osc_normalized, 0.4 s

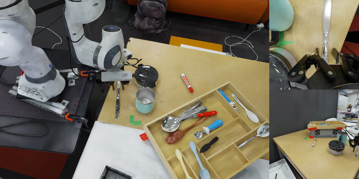R 324 61 17, 3 -18 -98, -99 -14 -1, 46. Camera 472 -446 846, -6 52 -85, 99 12 0

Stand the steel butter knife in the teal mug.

[0.000, 0.000, 0.000, 0.000, 0.000, 0.000, -0.02]
